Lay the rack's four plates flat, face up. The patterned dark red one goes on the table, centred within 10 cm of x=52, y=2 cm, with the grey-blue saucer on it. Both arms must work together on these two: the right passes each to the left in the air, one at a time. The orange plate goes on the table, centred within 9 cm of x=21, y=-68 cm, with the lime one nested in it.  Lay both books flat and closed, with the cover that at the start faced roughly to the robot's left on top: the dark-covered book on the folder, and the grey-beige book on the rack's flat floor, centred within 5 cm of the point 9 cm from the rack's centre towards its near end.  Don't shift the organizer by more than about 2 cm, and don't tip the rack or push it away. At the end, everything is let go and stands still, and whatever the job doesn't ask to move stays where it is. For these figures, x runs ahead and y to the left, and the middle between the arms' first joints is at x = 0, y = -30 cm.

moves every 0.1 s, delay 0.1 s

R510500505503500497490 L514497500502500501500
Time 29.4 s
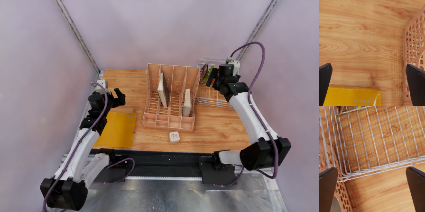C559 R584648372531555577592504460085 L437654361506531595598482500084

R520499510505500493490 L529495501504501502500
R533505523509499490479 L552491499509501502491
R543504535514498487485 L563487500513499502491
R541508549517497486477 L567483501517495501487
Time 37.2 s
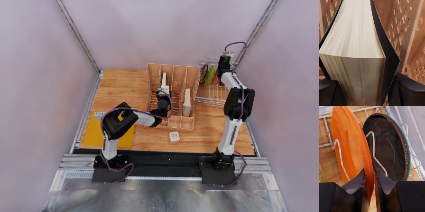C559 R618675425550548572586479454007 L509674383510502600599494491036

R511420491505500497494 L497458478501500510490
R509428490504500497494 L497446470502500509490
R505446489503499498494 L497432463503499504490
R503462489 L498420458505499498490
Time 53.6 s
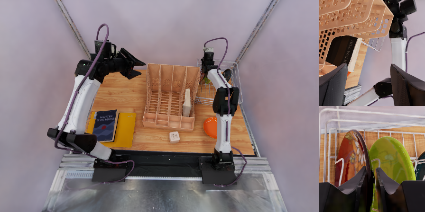C559 R591680441531547582594474479010 L477614373556552565550417523047

R495497501501499501491
R496498501
R496498501
R497498501
R497497501
R497498501
R497498501
R497498501
R497498501
R497492501500499499491
R497486501500499497491
R499476499502500496491
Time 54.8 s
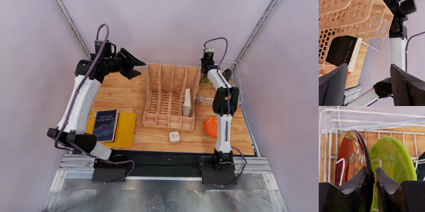C559 R591679441531548582594474480010 L477614373556552565550417523047

R501467498504500496491
R503460496506500496491
R505451495508501496491
R507439493511501495491
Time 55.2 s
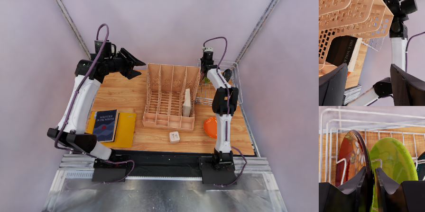C559 R591679441531548582594473480010 L477614373556552565550417523047

R509427491513502495491
R512412489516502494491
R514401489519503494491
R514408490518503494491
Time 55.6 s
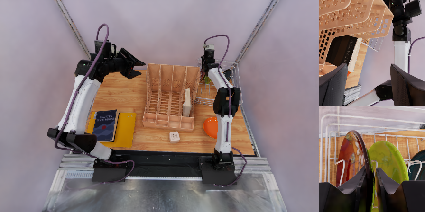C559 R591668439533542585593472478010 L477614373556552565550417523047

R514420490516503495491
R513441492512503496491
R512457493508502496491
R512468492506503496491
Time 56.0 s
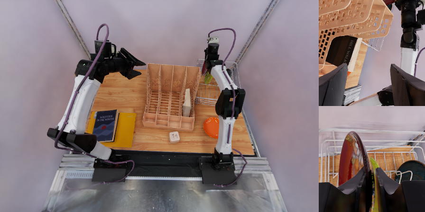C559 R591656439533533588593474475010 L477614373556552565550417523047

R513470492505503496491
R513471492505503496491
R513470492505503496491
R513471492504503496491
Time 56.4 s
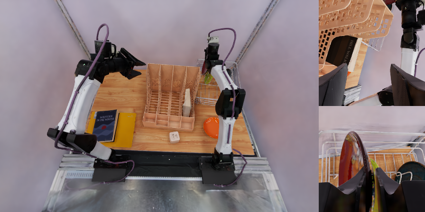C559 R591655439533532589593474475010 L477614373556552565550417523047

R512475494504503496491
R511485496503503497491
R508497499
R504508500
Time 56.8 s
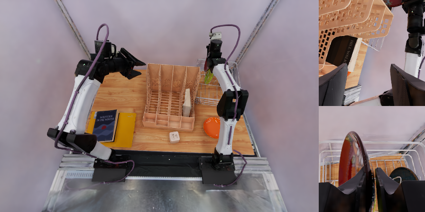C559 R593645437536525590592473471010 L477614373556552565550417523047

R503513501497500500491
R501512501497500501491
R500509501
R498509502
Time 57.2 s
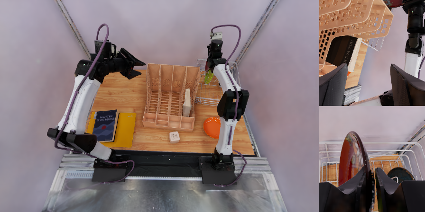C559 R594646437537526589591472471010 L477614373556552565550417523047

R498509502
R498509502
R498508502
R498507502
R498506502
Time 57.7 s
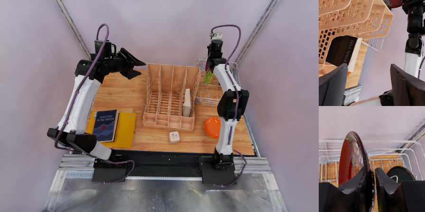C559 R594647436537527589591471471010 L477614373556552565550417523047

R498504503
R498502502
R498499502
R499496501
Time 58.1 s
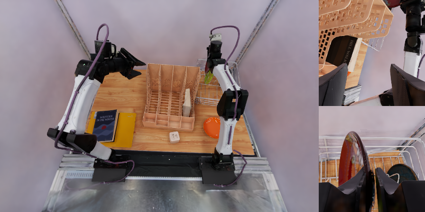C559 R594650437537529588591471472010 L477614373556552565550417523047

R499494501
R499495501
R500496500
R500497500
